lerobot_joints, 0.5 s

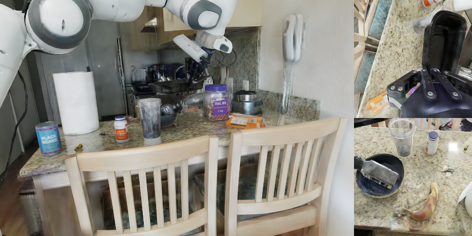R joints -29 32 -4 -63 34 92 -6, 676 -246 221, 25 47 -85, 41 74 53, 9. Camera -178 -560 325, 88 39 -26, 39 -92 -5
{"j1.pos": -29.0, "j2.pos": 31.9, "j3.pos": -4.0, "j4.pos": -62.7, "j5.pos": 34.5, "j6.pos": 91.6, "j7.pos": -6.5, "grip.pos": 10}

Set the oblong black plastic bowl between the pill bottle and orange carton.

{"j1.pos": -31.8, "j2.pos": 37.7, "j3.pos": -5.1, "j4.pos": -59.9, "j5.pos": 37.4, "j6.pos": 96.7, "j7.pos": -2.8, "grip.pos": 10}
